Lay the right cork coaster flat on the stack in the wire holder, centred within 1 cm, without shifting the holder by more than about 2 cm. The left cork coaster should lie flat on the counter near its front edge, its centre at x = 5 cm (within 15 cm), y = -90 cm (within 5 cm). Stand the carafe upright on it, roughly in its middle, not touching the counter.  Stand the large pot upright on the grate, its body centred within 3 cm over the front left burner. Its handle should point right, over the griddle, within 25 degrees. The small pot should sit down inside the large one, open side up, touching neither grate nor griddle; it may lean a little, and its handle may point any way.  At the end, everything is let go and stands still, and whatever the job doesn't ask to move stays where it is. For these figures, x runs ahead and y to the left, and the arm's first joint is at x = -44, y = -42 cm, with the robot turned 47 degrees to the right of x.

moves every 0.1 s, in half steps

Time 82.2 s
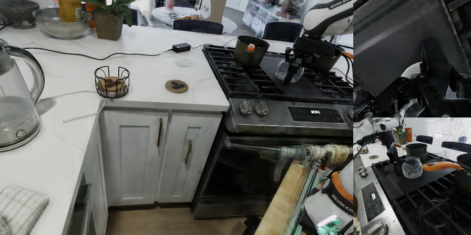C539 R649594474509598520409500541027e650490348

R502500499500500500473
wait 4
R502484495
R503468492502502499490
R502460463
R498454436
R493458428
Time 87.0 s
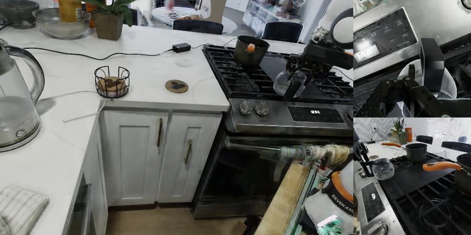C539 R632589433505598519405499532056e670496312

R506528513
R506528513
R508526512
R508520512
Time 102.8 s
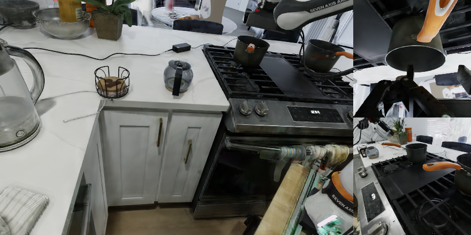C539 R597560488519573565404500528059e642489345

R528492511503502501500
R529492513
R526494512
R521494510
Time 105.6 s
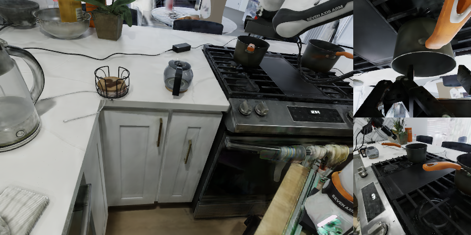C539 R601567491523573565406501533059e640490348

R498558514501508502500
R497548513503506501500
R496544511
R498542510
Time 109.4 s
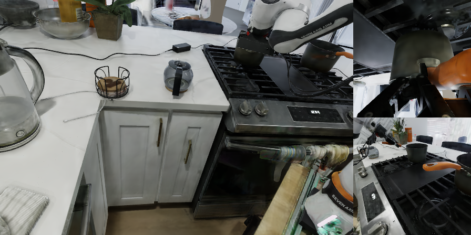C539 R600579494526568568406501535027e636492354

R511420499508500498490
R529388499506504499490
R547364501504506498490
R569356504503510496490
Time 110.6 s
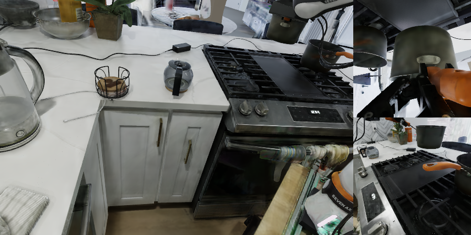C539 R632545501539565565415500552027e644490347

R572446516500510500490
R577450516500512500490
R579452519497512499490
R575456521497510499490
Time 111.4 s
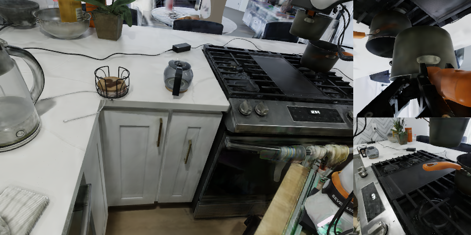C539 R658537505547565559422499563027e646490349

R579472535499510498490
R577474534499510498490
R578476535499510498490
R579480539499510498490
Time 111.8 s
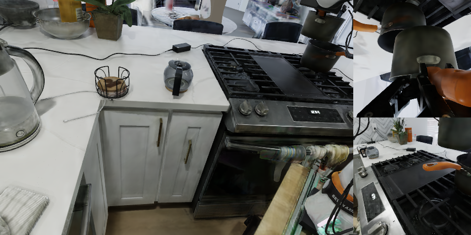C539 R672536508552566555427500569027e646491353

R575482539499508498490
R576486541501508497490
R574490542502506499490
R569492542504504498490
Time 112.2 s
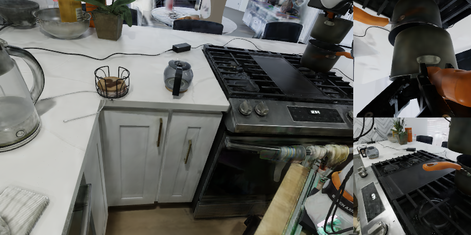C539 R685538510555567551432501573027e645492358

R548488534
R537488531
R528490526
R526490525
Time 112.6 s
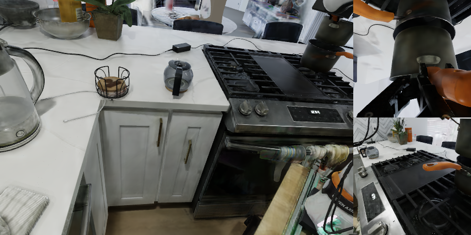C539 R692540512556566550433501574027e645493361

R523490524
R520488522
R515486522
R512484521
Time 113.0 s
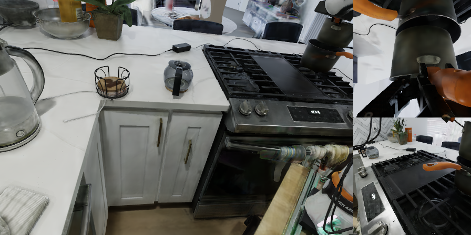C539 R696542513556566550433501574027e646494363

R512484521
R512484521
R510482520
R503480519
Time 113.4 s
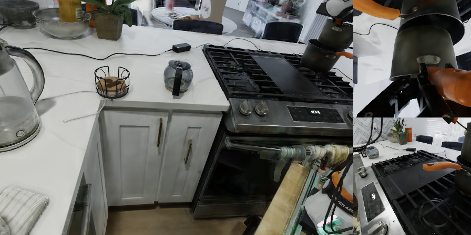C539 R699543513556566550433501574027e646494364

R498478519
R495476518
R495476518
R495476518
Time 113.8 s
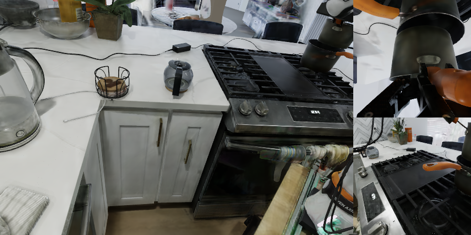C539 R699542514556566550433500574027e646494364

R496480515
R496486511
R496494506
R496500502
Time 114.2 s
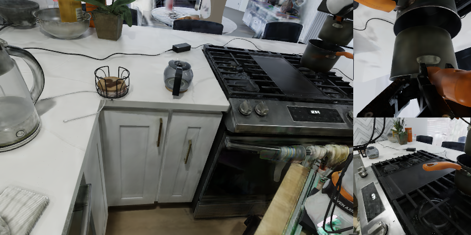C539 R699540516555565552432500573027e646495365

hold
hold
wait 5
R493510504
R489518510
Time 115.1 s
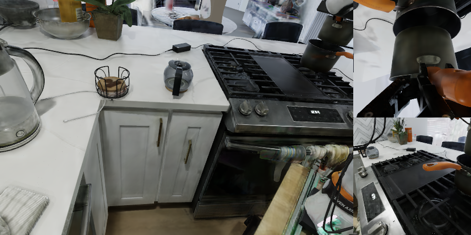C539 R698540516555565552431501573027e645495365

R488532512
R489540514
R492550511
R496554506
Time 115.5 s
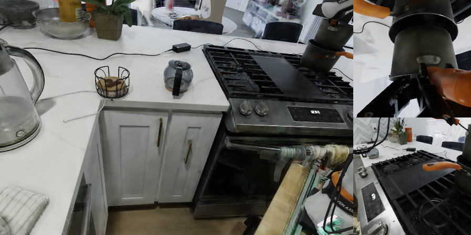C539 R697545518555566552431501572027e645496367

R500558500
R503560496
R505566496
R504572494
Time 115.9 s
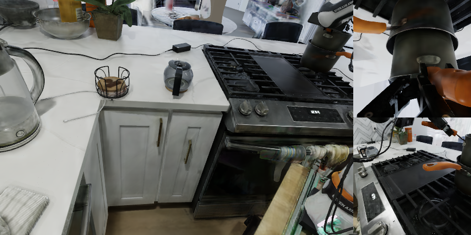C539 R696554518554566552431500572027e644497370

R504574494498502501490
R504568494
R503552496497502504490
R505542497496502506490
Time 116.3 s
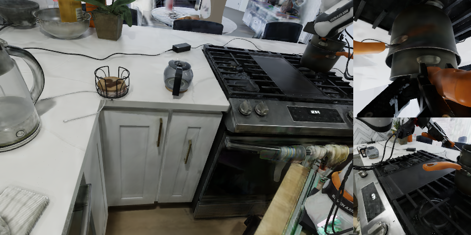C539 R696564518554568550431501573027e643498372

R505534497495502509490
R507530496495502509490
R506528499495500507490
R504522500495500504490
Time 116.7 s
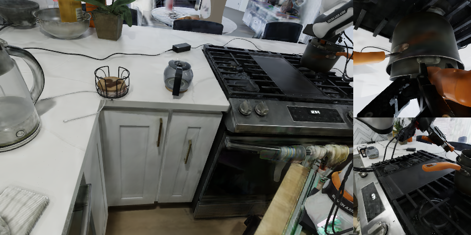C539 R697568518552571548432500573027e643499374

R503520501494498505490
R504520503493500508490
R504522505491500509490
R504522503491500509490
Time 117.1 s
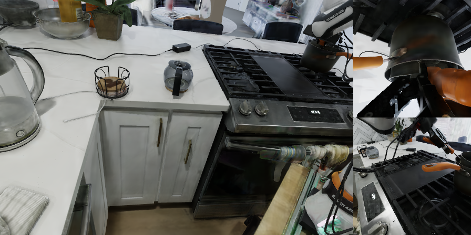C539 R697570519549573547431499573027e644500375

R503518501492500506490
R501514497493502504490
R498512496495502503490
R498514496495502503490
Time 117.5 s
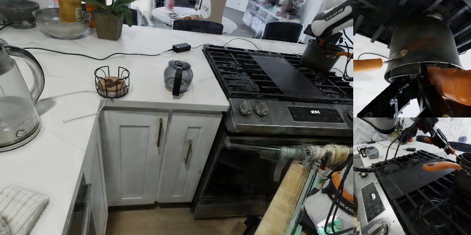C539 R698571519548574547431499573027e644500376

R498514496495502503490
R498514496495502503490
R500512496
R500512496
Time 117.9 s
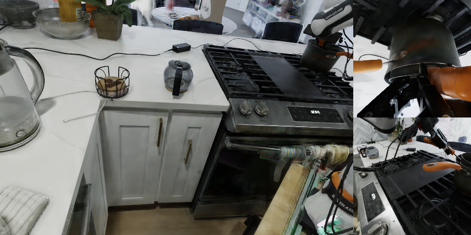C539 R698571519548575545432499573027e644500376

R500510496
R500508496
R500506496
R502506495
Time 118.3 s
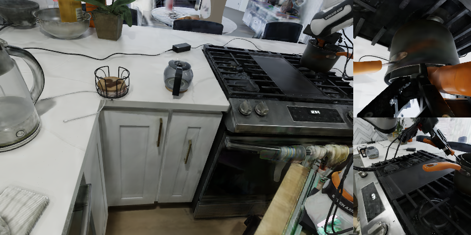C539 R697572519548576545432500573027e644500376

R503506496
R503504496
R503504496
R503504496
R503504496
R503504496
R503504496
R501504497
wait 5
R501502497500500500533
R501502497500500500533
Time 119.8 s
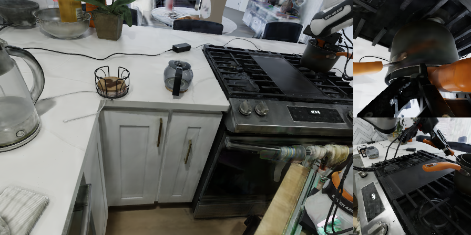C539 R698572519548576544432500573031e644500376

R501502497500500500533
R498498501500500500525
R495492504502498499517
R494490505502498499509
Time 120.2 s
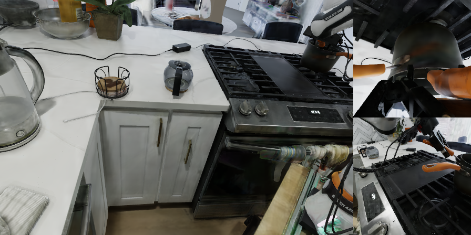C539 R698573518548576543432501574060e645500376

R494490505
R494490505
R494492505
R497494504
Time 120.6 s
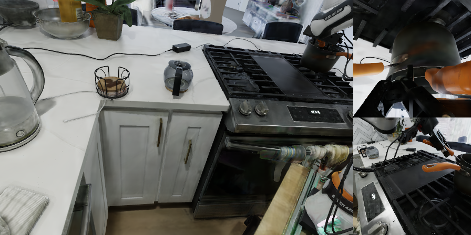C539 R698573518548576544432500573060e644500376

R498496501
hold
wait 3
R498474496
R495450494
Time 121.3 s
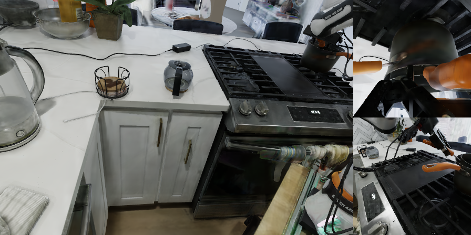C539 R697571519548576545431500573060e644500376

R492428488
R489418483
R495424476498488501500
R501432470498474501500
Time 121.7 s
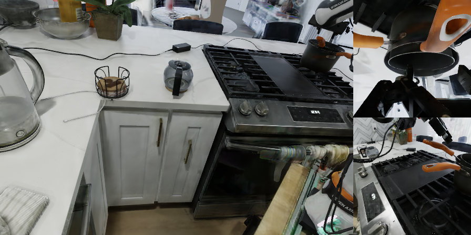C539 R697558519547574548429500570060e645498372

R517454463498464501500
R531472458499456503500
R541492456500454504500
R542504455502452504500
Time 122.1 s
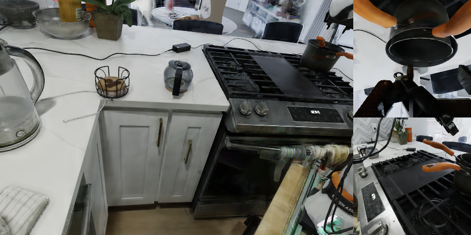C539 R703552514536574557415501553060e649495365

R541512457503450501500
R538516459503450501500
R535520463503452501500
R531518467502456499500
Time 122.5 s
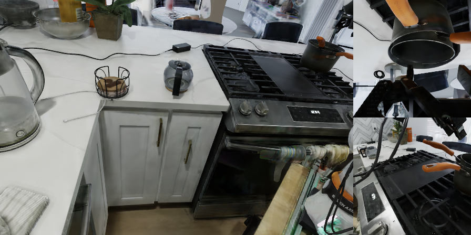C539 R711554509521574565405500530060e652494362

R523516473502464499500
R516516479502472499500
R508516480501478502500
R503516483499482503500
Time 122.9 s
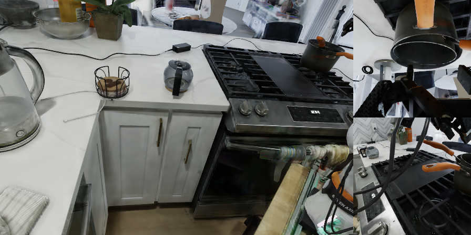C539 R716555507513572568401502517060e653494361

R502516486500484504500
R502514486498486505500
R505514487498488505500
R505512488500488504500
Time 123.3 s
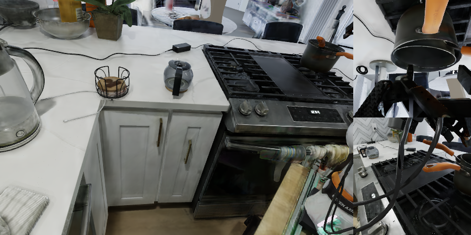C539 R718557505509572569401502511060e654494361

R501508493500490504500
R496506497500494504500
R491504500498496505500
R489504501499498507500
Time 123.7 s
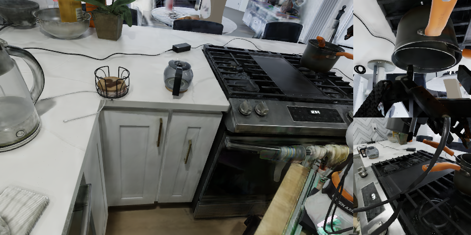C539 R719557504508572569400503508060e654494361

R491504500499498507500
R494502501501498506500
R496500500
hold
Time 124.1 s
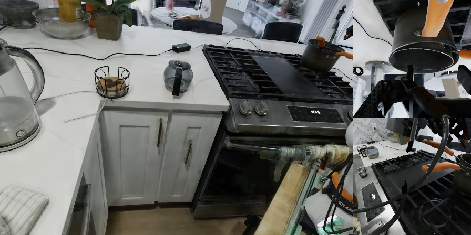C539 R718558504505572569400500507060e654494361

hold
hold
hold
hold
R503530505
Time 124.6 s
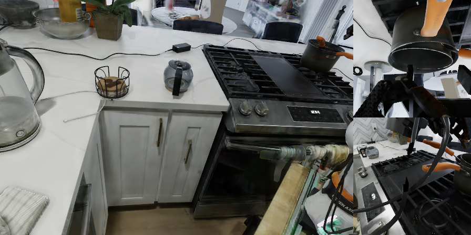C539 R717557504505572569400500507060e654494361

R503558512499498498500
R507580514
R511576513
R514570511
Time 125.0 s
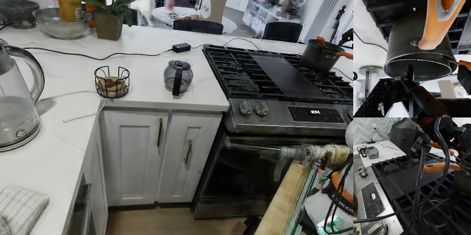C539 R717566505502572569400498505060e655495364

R513560509
R512552505
R511548504
R512542501
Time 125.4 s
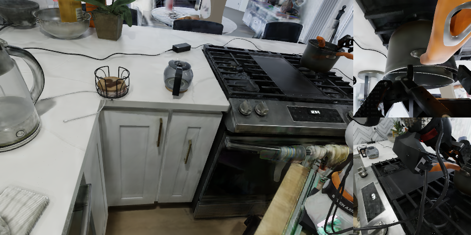C539 R717572506502572569400498504060e655496367

R512536501
R512532501
R512532501
R512532501
